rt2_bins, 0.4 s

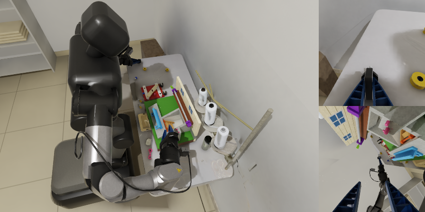R 266 -209 222, 23 93 -29, -53 -13 -84, 39. L 227 575 32, 90 21 -38, 22 -97 0, 10. Camera 115 -677 1085, 14 58 -80, 97 -23 0

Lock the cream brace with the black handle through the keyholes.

0 128 128 128 128 128 128 156 132 102 157 150 156 115 255
